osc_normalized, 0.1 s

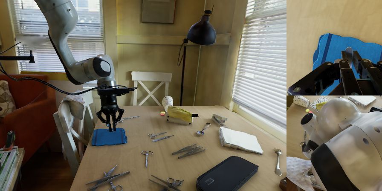R 466 153 58, -1 -42 -91, -100 1 0, 12. Camera 252 -579 432, 43 86 -27, 90 -44 3

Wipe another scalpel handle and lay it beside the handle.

[-0.006, -0.007, -0.004, 0.000, 0.000, 0.000, 1.00]
